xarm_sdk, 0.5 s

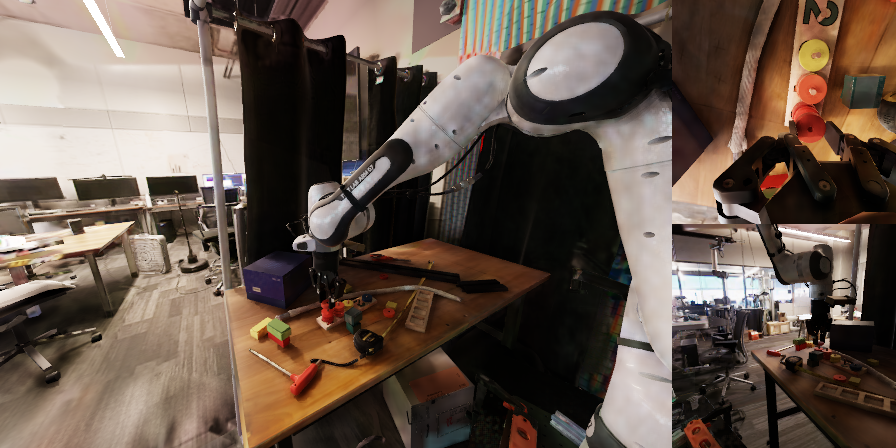R 588 92 73, -1 1 -100, -100 2 1, 35. Camera 135 471 457, 71 -66 -24, -69 -72 -3
arm.set_servo_cartesian([588.2, 92.1, 73.3, 179.4, 0.3, -91.3])
arm.set_gripper_position(365)

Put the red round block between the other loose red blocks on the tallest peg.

arm.set_servo_cartesian([589.3, 92.4, 71.7, 179.8, 0.4, -91.2])
arm.set_gripper_position(0)
